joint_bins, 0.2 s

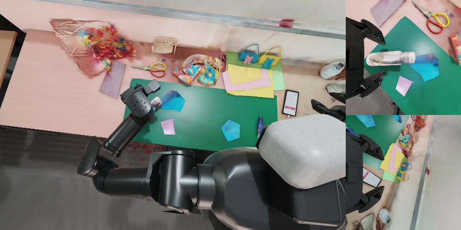R joints 3 -9 -46 -130 31 47 93, 385 -441 242, 76 32 -57, 40 -91 3, 92. L joints 13 60 -5 -127 -35 77 -88, 288 430 99, 0 0 -100, -75 -66 0, 92. Camera 87 246 975, 20 1 -98, 7 -100 0

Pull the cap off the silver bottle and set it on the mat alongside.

128 128 128 128 128 128 128 255 104 135 94 135 120 144 122 254
